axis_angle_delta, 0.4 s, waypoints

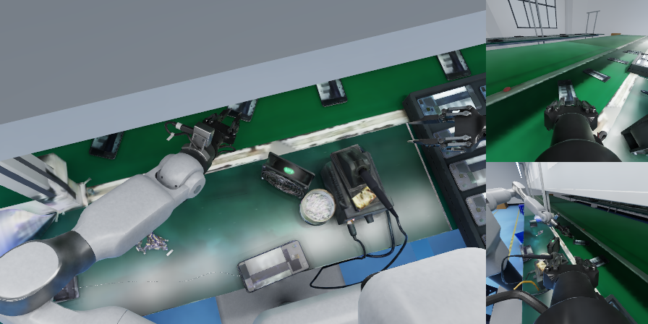R 355 -299 239, 35 76 -54, 91 -41 2, 40. L 581 42 49, 63 -56 -54, -67 -75 0, 27. Camera 135 136 1042, 29 -8 -95, -26 -97 0

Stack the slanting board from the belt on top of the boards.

right position: 0.0 0.0 0.0; gripper: 4.0
left position: 4.9 -3.7 -2.3; rotation: -0.01 0.05 1.00 6.9; gripper: 8.8
